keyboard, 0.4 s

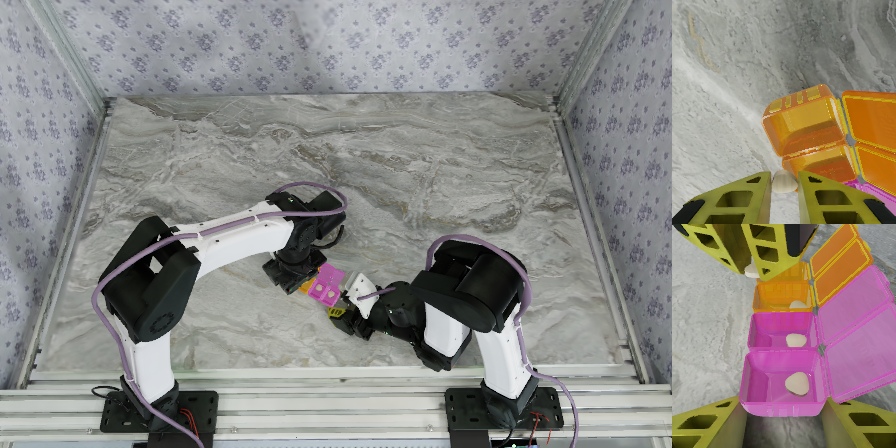R -4 951 370, -79 42 45, 49 0 87, 38. L -85 916 396, -4 100 0, 77 4 64, 11. Camera 963, -1 87 50, 100 1 0

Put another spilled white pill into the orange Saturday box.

R> x38 L> d1 f16 x10
